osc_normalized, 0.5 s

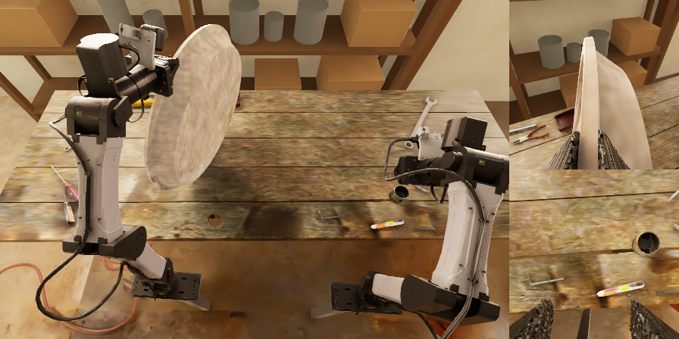R 274 -354 308, 47 1 -88, -1 -100 -1, 51. L 408 246 516, 90 -35 -27, -35 -94 3, 14. Camera -114 27 930, 51 3 -86, 6 -100 0

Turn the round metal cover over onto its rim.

[0.000, 0.000, 0.000, 0.000, 0.000, 0.000, -0.09, 0.025, 0.155, 0.002, -0.094, 0.016, 0.081, 1.00]
